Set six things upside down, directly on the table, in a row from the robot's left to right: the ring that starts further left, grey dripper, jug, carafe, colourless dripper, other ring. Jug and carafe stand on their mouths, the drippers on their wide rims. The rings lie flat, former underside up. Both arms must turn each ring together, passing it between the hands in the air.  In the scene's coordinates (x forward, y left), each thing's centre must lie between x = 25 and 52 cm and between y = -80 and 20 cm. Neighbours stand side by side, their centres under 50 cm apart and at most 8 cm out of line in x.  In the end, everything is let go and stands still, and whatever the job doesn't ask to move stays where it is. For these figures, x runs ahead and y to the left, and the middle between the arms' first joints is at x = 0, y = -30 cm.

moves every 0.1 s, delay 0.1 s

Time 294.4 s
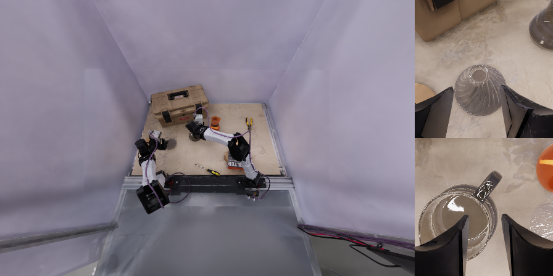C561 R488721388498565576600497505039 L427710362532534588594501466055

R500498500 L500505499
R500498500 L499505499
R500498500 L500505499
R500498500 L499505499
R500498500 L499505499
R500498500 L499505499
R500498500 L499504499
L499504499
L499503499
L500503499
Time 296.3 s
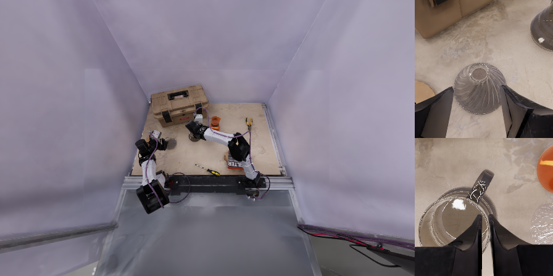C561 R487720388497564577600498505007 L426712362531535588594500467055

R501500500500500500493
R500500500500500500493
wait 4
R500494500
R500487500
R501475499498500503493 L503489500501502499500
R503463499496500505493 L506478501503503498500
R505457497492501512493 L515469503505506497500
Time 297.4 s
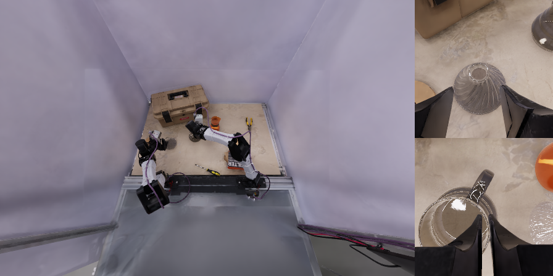C561 R488720387498566575600496506007 L427711361531535588594500467055

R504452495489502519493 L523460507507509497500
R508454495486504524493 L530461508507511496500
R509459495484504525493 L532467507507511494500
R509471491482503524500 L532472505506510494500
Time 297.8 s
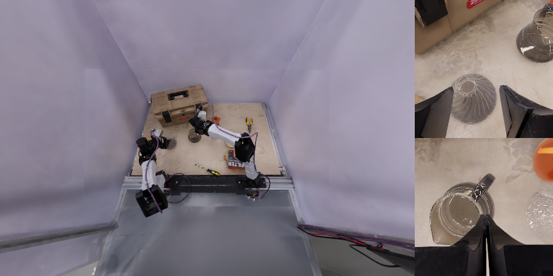C561 R490708386489571569599511504000 L433704362538531587591500460055

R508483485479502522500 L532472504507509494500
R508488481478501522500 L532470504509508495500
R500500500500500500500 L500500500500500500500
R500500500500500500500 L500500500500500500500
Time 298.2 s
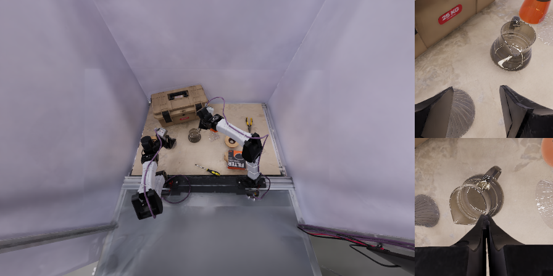C561 R494699385476576560595533497000 L444700362550526582586497449055

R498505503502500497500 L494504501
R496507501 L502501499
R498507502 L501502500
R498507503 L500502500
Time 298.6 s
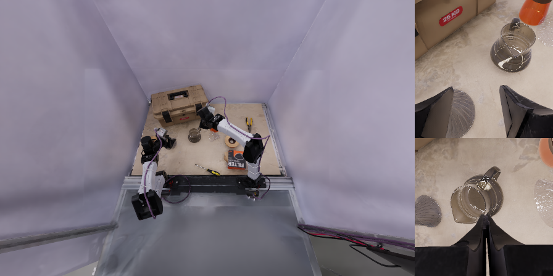C561 R494698385476575562595532497000 L443700362549526583587497450055

R498507503 L500502500
R495510503499499495540 L500502500
R492513503499499491540
R489518504500498484533
R488523501500497478500
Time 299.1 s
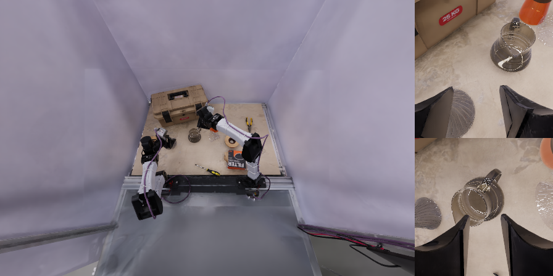C561 R493699386478575562595531497038 L443701362549526583587497450055

R489530498500497473500
R492535496500498472500
R500530496500499477500
R507529495499500481500
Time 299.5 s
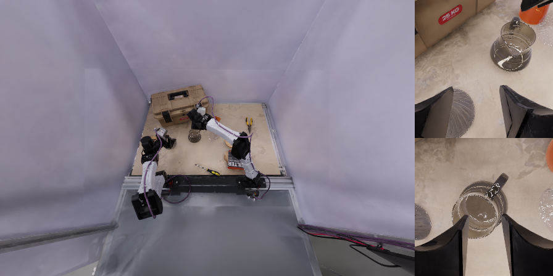C561 R485706387489577563599514500039 L443701362549527583587496450055

R510523496500500486500
R507518499501500490500
R504518499501500492500
R503522498500499493500
